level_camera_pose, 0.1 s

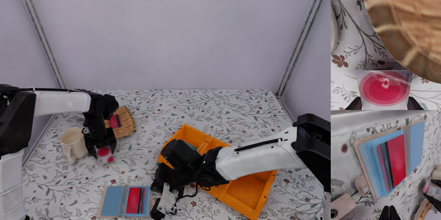R -48 617 345, -67 73 14, -71 -69 16, 0. L -245 635 498, -1 100 -5, 92 3 39, 53. Camera 668, -1 65 76, 100 2 0
R488654336433573514429431516000 L439659375499600495592503539053

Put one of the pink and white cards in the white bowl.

L439654375500600497592501539050
